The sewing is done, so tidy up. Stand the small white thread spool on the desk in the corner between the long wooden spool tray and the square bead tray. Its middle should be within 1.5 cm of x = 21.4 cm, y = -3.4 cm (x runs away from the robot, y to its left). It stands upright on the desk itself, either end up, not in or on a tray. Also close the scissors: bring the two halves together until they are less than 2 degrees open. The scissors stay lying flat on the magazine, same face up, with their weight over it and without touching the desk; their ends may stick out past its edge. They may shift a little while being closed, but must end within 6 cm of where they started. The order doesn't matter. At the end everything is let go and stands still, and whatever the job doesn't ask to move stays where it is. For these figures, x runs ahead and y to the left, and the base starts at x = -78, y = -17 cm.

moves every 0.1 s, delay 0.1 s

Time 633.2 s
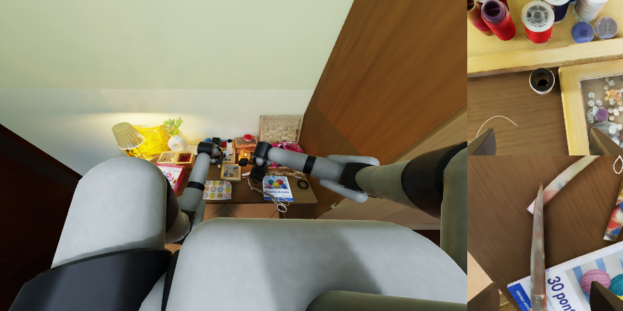C546 R532650349499600501545499589048e582567296 L477647381508585552599500485050e464599277

hold
hold
hold
hold
hold
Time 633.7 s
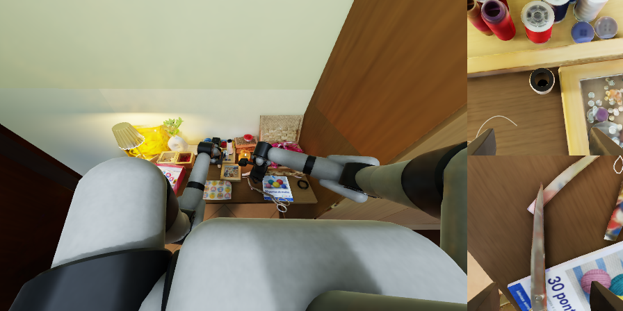C546 R532650349499600501545500589048e582567296 L477647381508585552599500485050e464599277

hold
hold
hold
hold
hold
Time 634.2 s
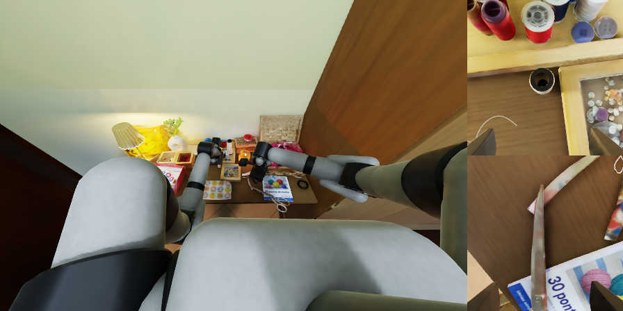C546 R532650349499600501545500589048e582567296 L477647381508585552599500485050e464599277

hold
hold
hold
hold
hold
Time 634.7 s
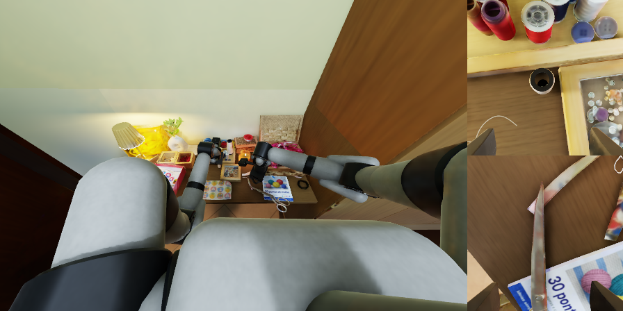C546 R532650349499600501545500589048e582567296 L477647381508585552599500485050e464599277

done
